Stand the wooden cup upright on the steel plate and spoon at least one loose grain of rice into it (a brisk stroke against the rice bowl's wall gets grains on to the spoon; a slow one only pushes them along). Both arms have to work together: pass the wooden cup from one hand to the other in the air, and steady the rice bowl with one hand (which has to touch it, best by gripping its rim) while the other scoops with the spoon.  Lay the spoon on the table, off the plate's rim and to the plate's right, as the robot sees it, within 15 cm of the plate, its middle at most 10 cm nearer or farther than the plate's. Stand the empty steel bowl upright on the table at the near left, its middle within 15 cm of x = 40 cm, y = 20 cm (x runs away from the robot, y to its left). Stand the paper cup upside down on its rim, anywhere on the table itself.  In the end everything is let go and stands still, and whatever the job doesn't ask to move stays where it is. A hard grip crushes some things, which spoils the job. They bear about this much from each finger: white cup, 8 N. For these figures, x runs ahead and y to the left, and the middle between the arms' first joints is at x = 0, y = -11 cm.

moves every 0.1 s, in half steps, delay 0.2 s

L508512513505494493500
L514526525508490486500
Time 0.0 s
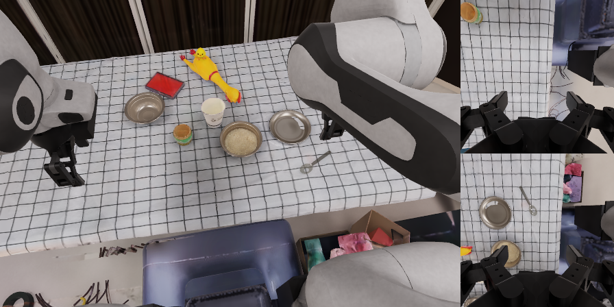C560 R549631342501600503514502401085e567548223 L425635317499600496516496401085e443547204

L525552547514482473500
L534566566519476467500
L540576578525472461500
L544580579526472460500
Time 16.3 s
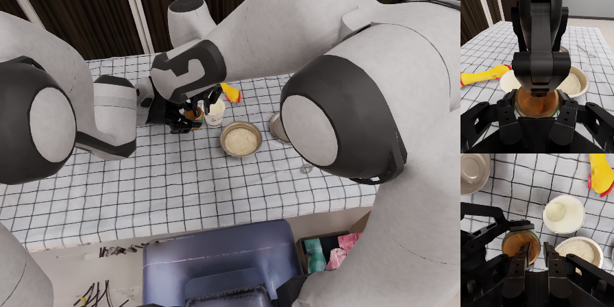C560 R480672382500600499594500534016e539552296 L477676381580553528534500406055e436555285

R500500500500500500490
R500500500500500500490
R500500500500500500490 L498500499500500500527
L497500498500500500527
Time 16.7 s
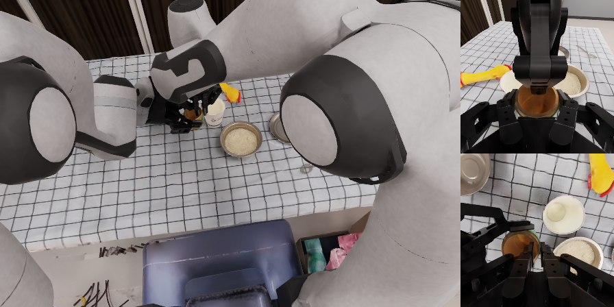C560 R480672382500600499594500534010e539552296 L477676381580553528534499406055e436555285

L497498498500500500527
L496498499500500503520
L481486492499500502511
L463474486
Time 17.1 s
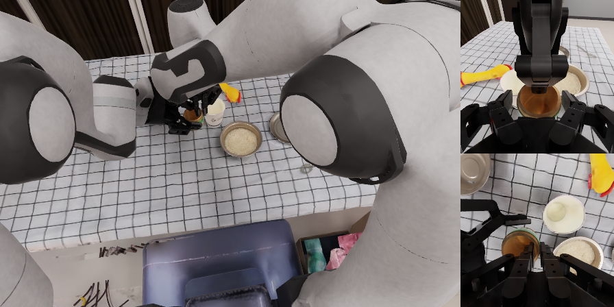C560 R480673382500600499594500534009e539552296 L476676381580553529534500406076e436555285

R519490504 L441462482501508506500
R538478505 L433460484503518510500
R573460508 L455480505505536523491
R589452507 L478500521508550533491
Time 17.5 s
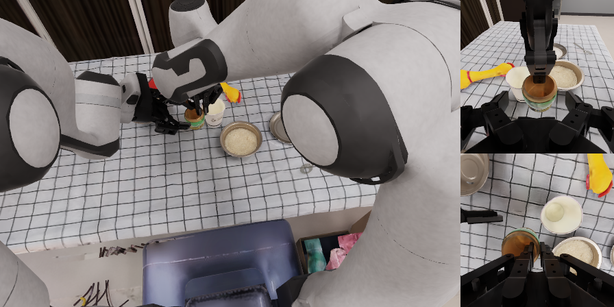C560 R483671383500600500594500533009e540552295 L468671379579555526530502405082e435553282

R602464509 L494514535506554539487
R605478509 L493512534506552536494
R606496510 L482508529506552536489
R608500511 L482508532508552537493
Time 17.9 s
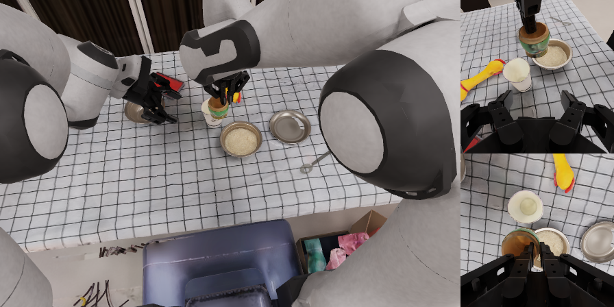C560 R502663385500600500594500533009e548547289 L463671383569572503492512401069e435555285

R607506513 L486510534508554537489
R605512511 L488510533508554537493
R602522512 L482508532508552537489
R601530511 L482506532509552539493
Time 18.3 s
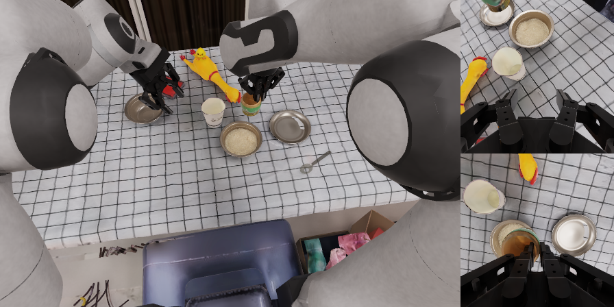C560 R525663388500600499594500533009e553545287 L460673390544589486450511414055e439561292

R595544512 L484508533509552539489
R589556512 L484508536509552539494
R571566511 L484510533508552537489
R553568508 L482510529509552539494
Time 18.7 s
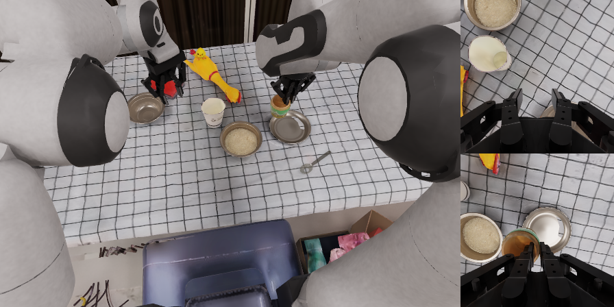C560 R547671390500600499594500533009e557546290 L457674397510598482419498442041e446566297

R525570506 L473526535510546534493
R510572503 L464542536509540529500
R499556502 L457548529506526519500
R497538500 L466538520503516512500
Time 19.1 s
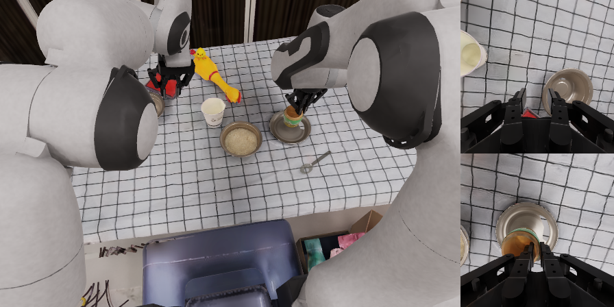C560 R557685391500600499594500533009e558550299 L453679403479597490406477474031e452570300

R499516502 L487512508501508506500
R502512501 L498500503
R499508502 L502496501
R499504502
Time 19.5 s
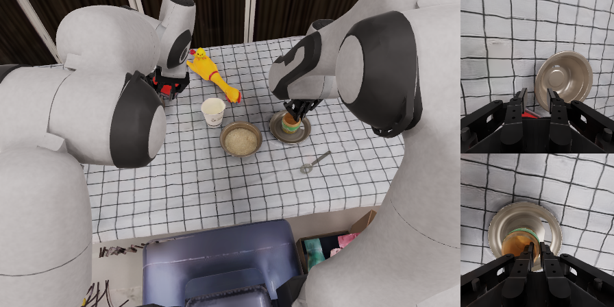C560 R557692391500600499594500534009e557553304 L447685407471596494406471484030e453574302

hold
hold
hold
hold
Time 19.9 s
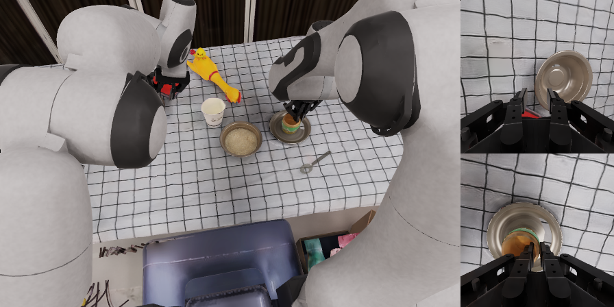C560 R557693392500600500594500534009e557554304 L447685407471596495406470484030e453574302

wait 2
R500498500500500500515 L496514499
R500496500500500500515 L490530497
R500496500500500500515 L486544500
R498494499500500500506 L486546500
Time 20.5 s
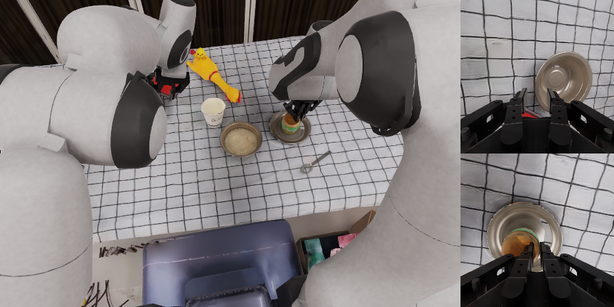C560 R557693392500600500594500534013e557554304 L447686406471595494406470484030e453574303

R498474499 L489534502
R500452497 L492528501
R507440483492512501500 L496518502501500498470
R514444470482524504500 L499510502501500498470
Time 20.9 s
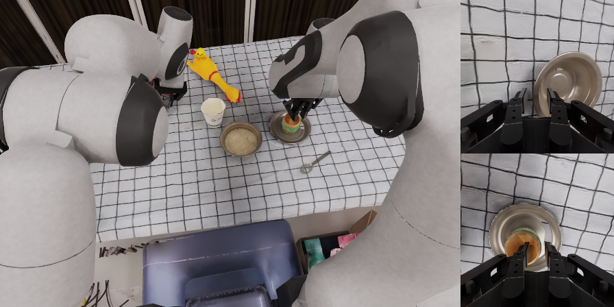C560 R557690392500600500594500534024e557553303 L444695406471595494406470484030e453577305

R520472458473540507500 L499502502500500500474
R521494454467550511500 L499500502500500500484
R523510447463552510500 L502504501500500500488
R522508452465552512500 L502506501500500500488
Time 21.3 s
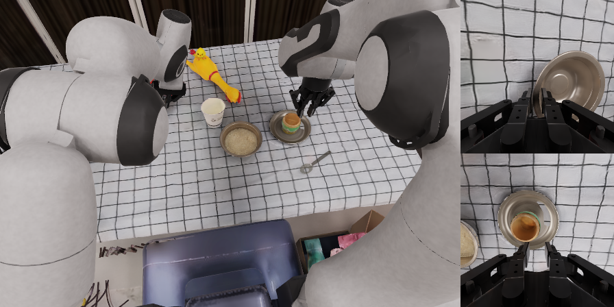C560 R559681385493599485599508510024e560549297 L443696406471596495406471484012e453578305

R519502452466552510500 L502506501500500500488
R521502451466552510500 L502506501
R522504449463552510500 L502506501
R522504452463552510500 L502506501
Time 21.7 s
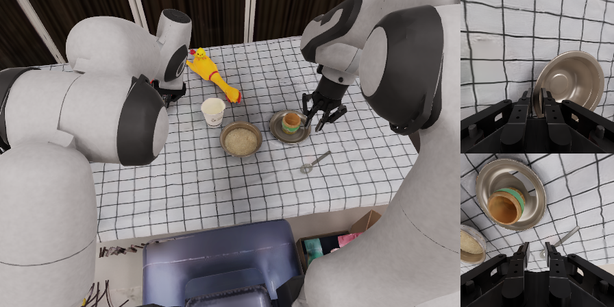C560 R564682373475591466594513468024e563552301 L443696406471596494406470484012e453578305

R522504452465552512500 L502504501
R521504451466550510500 L502504501
R515504462474538509500 L502504501
R510502475482526504500 L502504501
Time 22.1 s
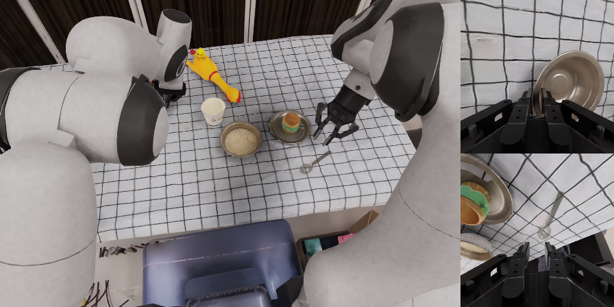C560 R569683363453577457572506431024e568554305 L443696406471596494406470484012e453578305

R501500491492514501500 L502504501
L502504501
L502504501
L502504501
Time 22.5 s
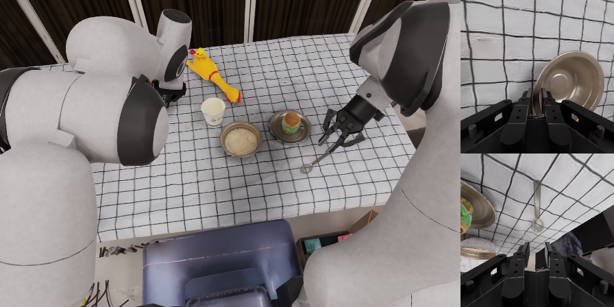C560 R570684358443570458559500420024e571556306 L443696406471596494406470484012e453578305

L502504501
L502504501
L502504501
L502504501
L502504501
L502504501
L502504501
L502504501
L502504501
R500518500 L502486501
R500536500 L502466501
R497562500 L497452470
R498570503 L490448439
R499558504 L484470410
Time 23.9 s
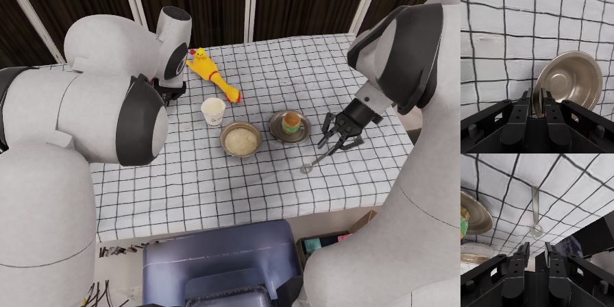C560 R571689358443571458559500420024e571558309 L444693406471596495406471483012e453575303

R499540504 L485488408
R499518504 L486498406
R499510504 L485494408
R499508504 L483490407
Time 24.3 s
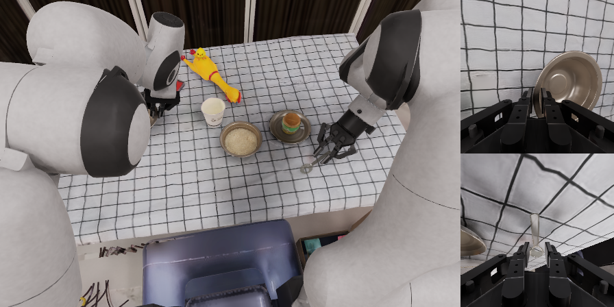C560 R571700358443571458559500420024e572563315 L442688388472596494406471483012e451563293

R498508503 L483492407
R498508503500500500476 L485498411
R499506502500500500476 L486502416
R499504502500500500479 L490518441
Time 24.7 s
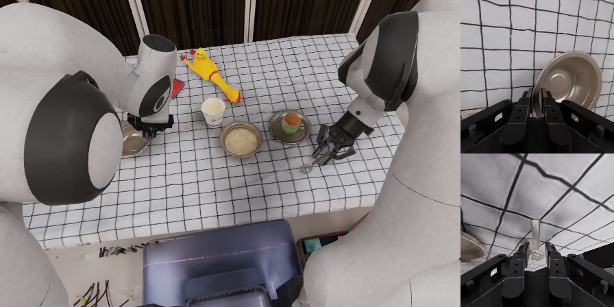C560 R570701358443571458559500420022e572564316 L439688369471596494406471483012e449554282

R501506498500500500489 L493532465
R501506498500500500492 L497532490
R501506498500500500492 L497524500
R501506498500500500492 L499510504
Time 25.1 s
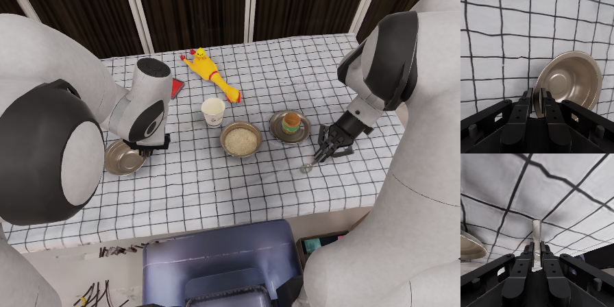C560 R570701358443571458559500420008e572564316 L437693357472596494406471483012e447551277

R501506498 L498508503
R501506498 L498508503
R501506498 L498506503
R501504498 L496504502
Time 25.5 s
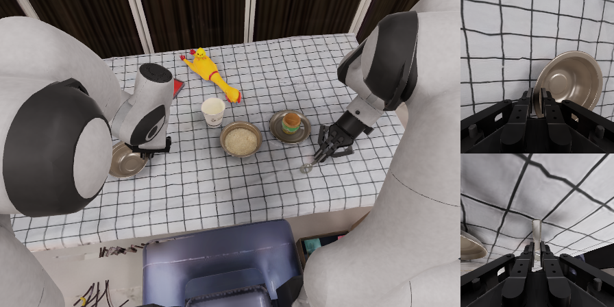C560 R570701358443571458559500420008e572564316 L437695357471596494406471483012e448552279

R501506498 L496504502
R501506498 L496504502
R501504498 L496504502
R501504498 L496504502
R501504498 L496504502
R501504498 L496504502
R501506498 L496504502
R501504498 L496504502
R501504498 L496504502
R501504498 L496504502
R501484498 L496504502500502500516
R501462498 L497502500500502500516
R478432514506494499492 L499502502500502500516
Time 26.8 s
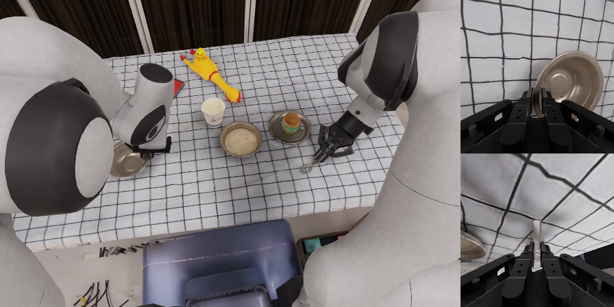C560 R570701358443571458559500420008e572563315 L437695357471596494406471483012e448552279

R456414527512488497492 L499496502502500501507
R419436545521478491492 L505474503
R400462554527470487492 L510456503
R394478559529468487492 L531432505496498495500
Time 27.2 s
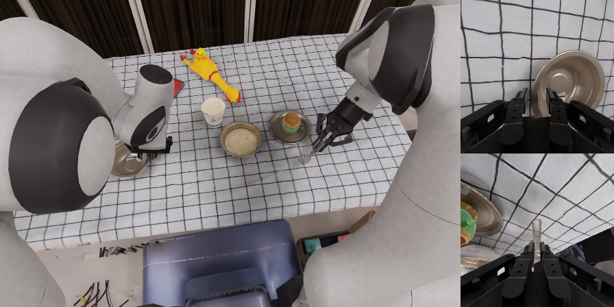C560 R564689363448575459565504424008e568557309 L437696358471596495406471484028e448552279

R397472561528468488492 L549426508492494487500
R402466560530470489492 L580450515482486467500
R401468562528470488492 L596478520474480454500
R405474557528472488492 L606498527472478446500
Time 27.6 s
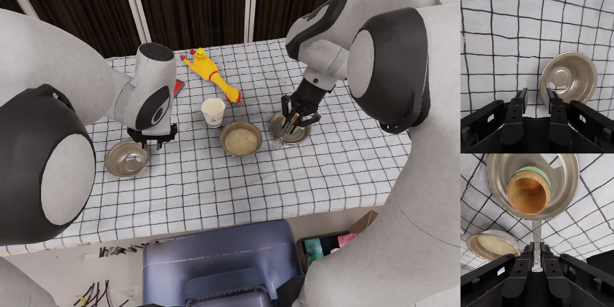C560 R542683375464587466582512445008e559553303 L446683359479597491405477481028e447549274

R413476553525474489492 L607496530473478449500
R442482540517482493492 L607488525474478447500
R461486526511488495492 L603488525471478447500
R488494513504496498492 L591500524477482456500
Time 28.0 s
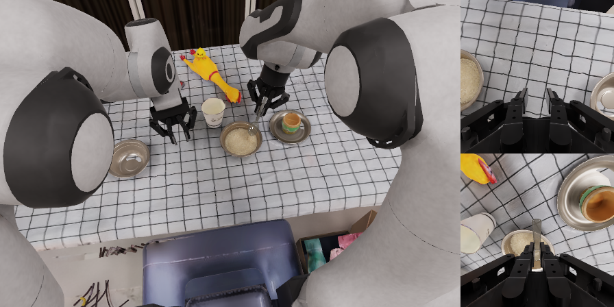C560 R522678387478595479593514466008e553552302 L468682364518594472407508465028e447555283

R497496505 L584510521483486466500
L565516512492492480500
R500496500 L544518504497496488500
R500494500 L515508503
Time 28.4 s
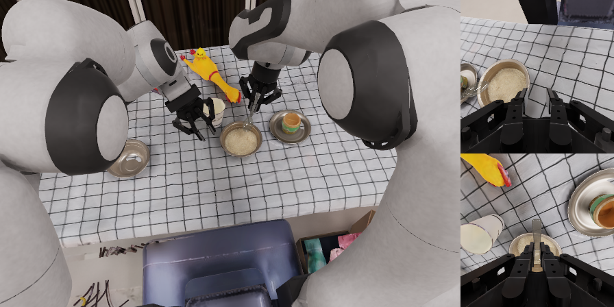C560 R519677389480596481594514469008e551553302 L486684368548580463417527451028e446563294

R500494500 L504496501
R500496500 L499492502
L501492498
L501494498
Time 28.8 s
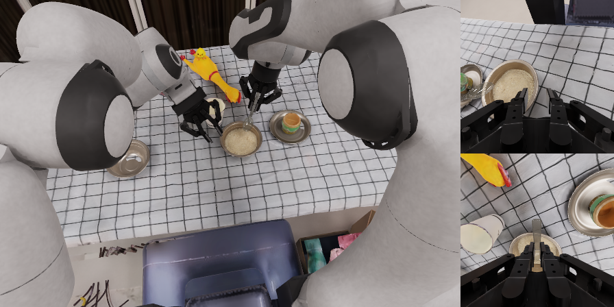C560 R519677389480596481594514469008e551553302 L489686369551578463419529449028e447565296

L501494498
L500496500
hold
hold
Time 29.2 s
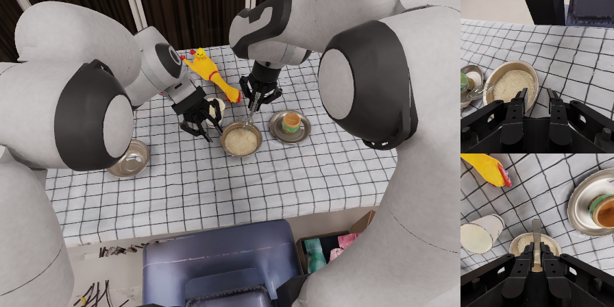C560 R519677389480596481594514469008e551553302 L490685369551578463419529449028e447565296

hold
R501504491506512499492 L503502502502512501500
R503510482508524499492 L506504502506522502500
R504518471513534499492 L511508508509536504500
R501522471513542499492 L514512508514548505500
R502522480514526498492 L513514509513546507500
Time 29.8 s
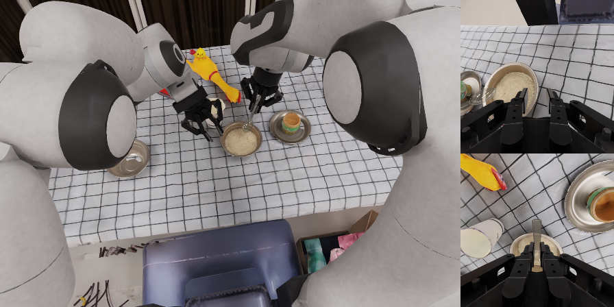C560 R520678387478597487590514458008e552551299 L490686369546579460413530461028e448566297

R500522483511508498492 L511518508511538505500
R498520496510504497492 L507528505506520502500
R498524499510502497492 L507536505
R498516499507500497492 L508538503
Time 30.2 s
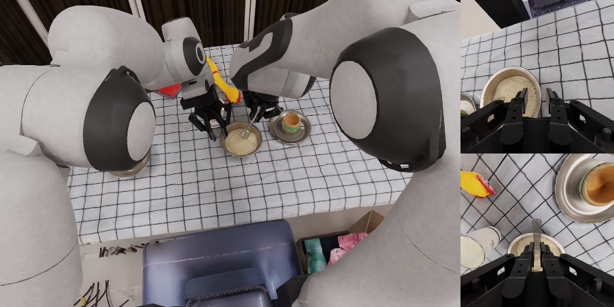C560 R520682383479598499582517446008e551549294 L493689370530584455405529492028e452570300

R498508499 L509534501
L508518503500498500472
L503508502500498500472
L500502503500500500476
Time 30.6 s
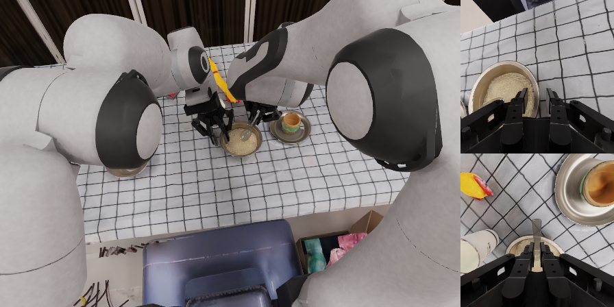C560 R520685383480598502582518446008e551549295 L494696370529584455405529492026e453574302

L502500501500500500486
L498504499500500500489
L498504499500500500489
L498504499500500500489
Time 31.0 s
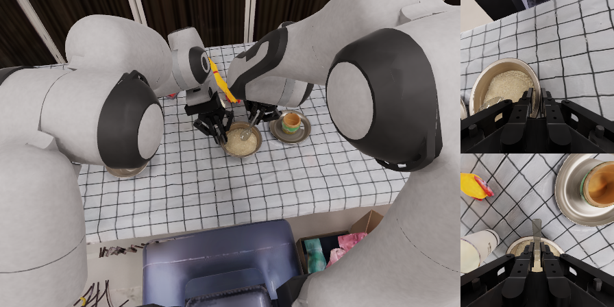C560 R520685383480598502582518446008e551549295 L494696371530584455405529492011e453574303

L498504499
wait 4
R498506499
R497514498
R497518498
R499516502
R473508451
R445506402
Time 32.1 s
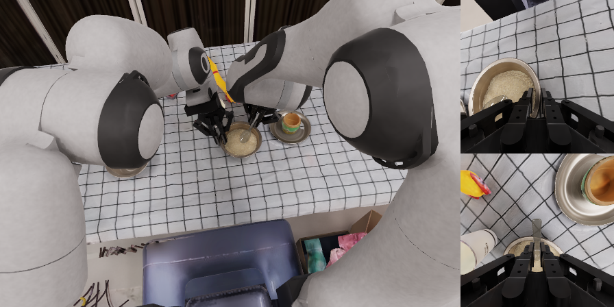C560 R520687383480598502582518446008e550549295 L494696370530584455405529492011e453574303

R456504417
R487500476
R505514503482500504492 L509500509
R505518511474498509492 L509500509
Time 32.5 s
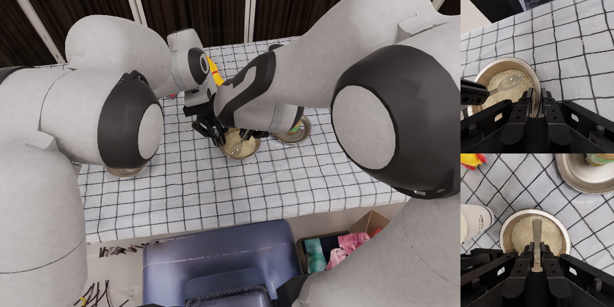C560 R513687371480598505582519446008e550547290 L493696369529584454404529493012e453574303

R505516513463498513492 L509500509
R505512513460498515492 L509500509
R503504512460498515492 L507502507
R499496512461500516492 L507502507
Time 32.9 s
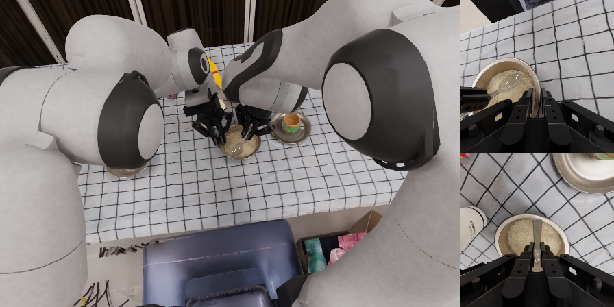C560 R514690372473595485581514443008e550550297 L493696369529584454404529493012e453574302

R501484516462500515492 L504502505
R506476519462500515492 L504502505
R509472519467500511492 L504502505
R507474517471498509492 L504502505
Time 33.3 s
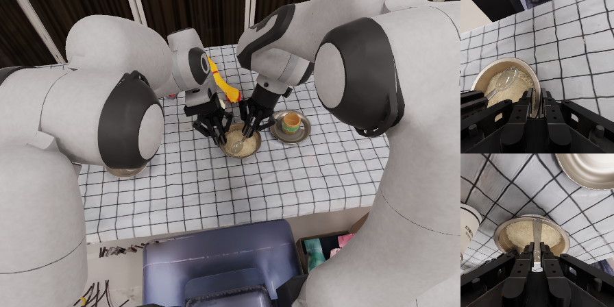C560 R515688374463583459580506440008e552558309 L494696370529584454405529492012e453574302

R501488508485498504492 L504502505
R501498506 L504502505
R502502497 L504502505
L504502505
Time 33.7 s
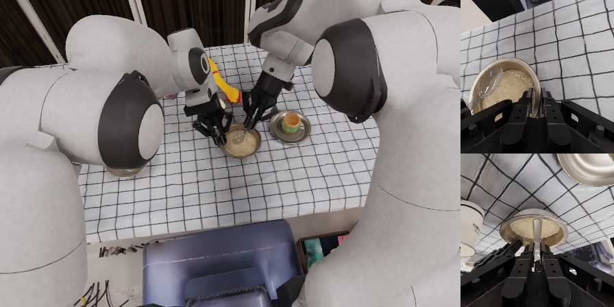C560 R515684377458573447580502440008e554564316 L494696370529584454405529492012e453574302

L504502505
L504502505
L504502505
L504502505
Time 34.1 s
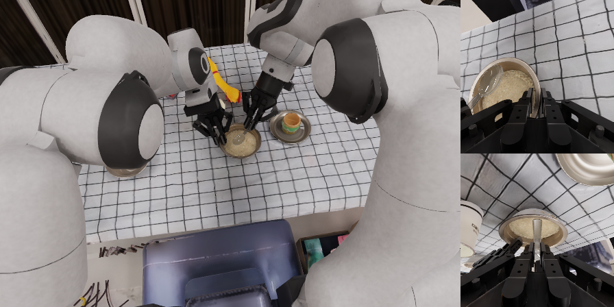C560 R516684377458574447580501440008e554563315 L494696370529584454405529492012e453574302

L504502505
L504502505
L504502505
L504502505
L504502505
R501504506514494498492 L504502505
R499506512527490497492 L504502505
R498504513543482494492 L504502505
R500506514553476494492 L504502505
R502508518556476494492 L504502505
R501512516556478494492 L504502505
